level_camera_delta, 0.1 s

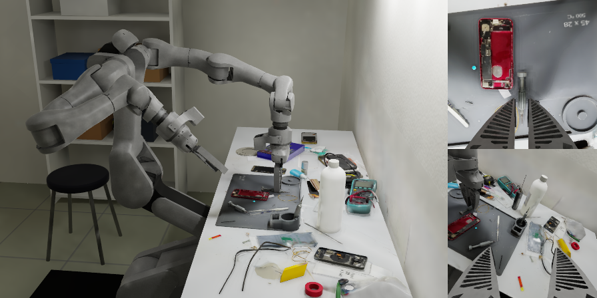R -14 619 1507, 74 67 -7, 22 -33 -92, 119. L 205 799 1768, 0 100 0, 26 0 97, 24. Camera 824, 0 34 94, 100 0 0

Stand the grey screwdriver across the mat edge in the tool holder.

L500504500500500500502
